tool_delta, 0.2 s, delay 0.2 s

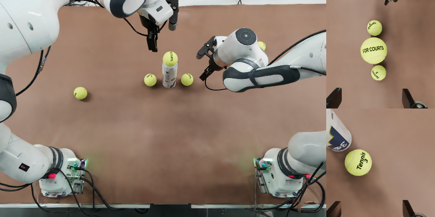R 214 899 500, -17 97 15, 65 -1 76, 84. L -34 681 516, 9 100 -1, -9 0 -100, 85. Camera 1047, -1 95 32, 100 1 0

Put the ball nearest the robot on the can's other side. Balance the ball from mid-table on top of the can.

R502500501500500500501 L499499500500500500501
